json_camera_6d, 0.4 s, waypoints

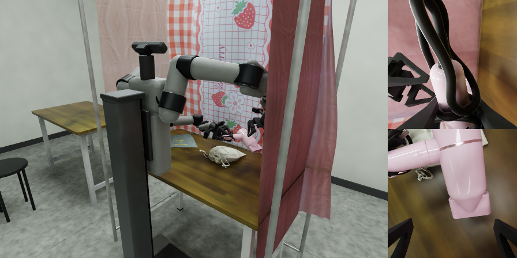R 318 31 1184, -27 70 66, 94 4 35, 90. L 191 47 1231, 67 47 -57, -18 85 49, 31. Camera 651, 0 -94 -34
{"right": {"position": [0.318, 0.031, 1.184], "rotation": [-0.223, -0.709, 0.668, 0.936, 0.036, 0.350], "gripper": 0.090}, "left": {"position": [0.191, 0.047, 1.231], "rotation": [-0.721, 0.230, -0.654, -0.177, 0.851, 0.494], "gripper": 0.031}}

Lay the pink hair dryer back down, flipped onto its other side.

{"right": {"position": [0.321, 0.028, 1.184], "rotation": [-0.267, -0.688, 0.675, 0.925, 0.014, 0.380], "gripper": 0.090}, "left": {"position": [0.192, 0.053, 1.226], "rotation": [-0.734, 0.246, -0.633, -0.184, 0.825, 0.535], "gripper": 0.000}}
